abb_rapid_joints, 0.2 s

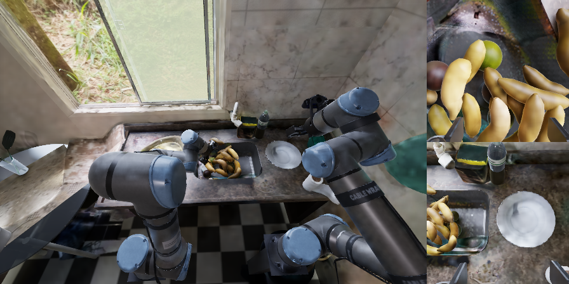R joints -71 -54 -113 -78 83 16, 371 -358 518, 43 1 -90, 2 -100 0, 88. L joints -99 -107 -123 -21 71 -63, 514 2 190, 26 -38 -89, 70 -56 45, 88. Camera -100 15 1060, 64 -2 -77, -3 -100 -1
T_ROB_R: MoveAbsJ [-70.8,-54.0,-112.9,-78.5,82.7,16.3], vmax, fine, tool0;
T_ROB_R: g_MoveTo 87.6;
T_ROB_L: MoveAbsJ [-99.3,-106.8,-122.8,-20.8,70.6,-62.7], vmax, fine, tool0;
T_ROB_L: g_MoveTo 87.6;

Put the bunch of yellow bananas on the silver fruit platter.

T_ROB_L: MoveAbsJ [-102.6,-110.1,-123.5,-16.8,70.5,-68.8], vmax, fine, tool0;
